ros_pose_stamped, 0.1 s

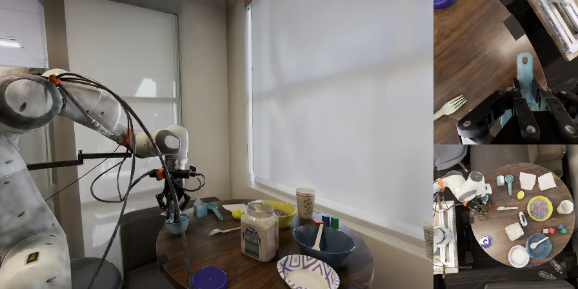R 342 192 83, -14 -22 -97, -83 55 0, 23. Camera 162 -565 409, 44 90 -7, 90 -44 -2
pose: {position: {x: 0.3418, y: 0.1916, z: 0.0834}, orientation: {x: 0.468, y: -0.874, z: 0.061, w: 0.116}}
gripper: {position: 0.0232}

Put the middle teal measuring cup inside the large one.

pose: {position: {x: 0.3378, y: 0.1926, z: 0.0717}, orientation: {x: 0.474, y: -0.872, z: 0.059, w: 0.112}}
gripper: {position: 0.0000}
